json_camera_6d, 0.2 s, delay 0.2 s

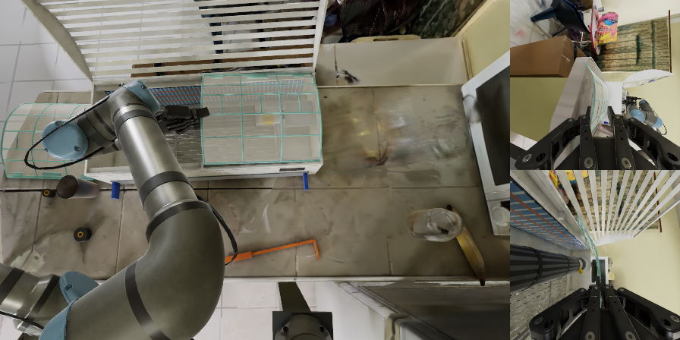R -126 -141 706, 95 -29 12, 6 -23 -97, 3. L -820 -107 858, 92 -22 32, 25 -29 -92, 36. Camera 852, -5 -21 -98
{"right": {"position": [-0.126, -0.141, 0.706], "rotation": [-0.307, -0.931, 0.199, 0.055, -0.226, -0.973], "gripper": 0.003}, "left": {"position": [-0.820, -0.107, 0.858], "rotation": [-0.294, -0.932, 0.213, 0.251, -0.290, -0.923], "gripper": 0.036}}

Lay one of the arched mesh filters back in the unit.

{"right": {"position": [-0.128, -0.138, 0.725], "rotation": [-0.297, -0.931, 0.214, 0.108, -0.255, -0.961], "gripper": 0.036}, "left": {"position": [-0.820, -0.107, 0.858], "rotation": [-0.294, -0.932, 0.213, 0.249, -0.290, -0.924], "gripper": 0.036}}
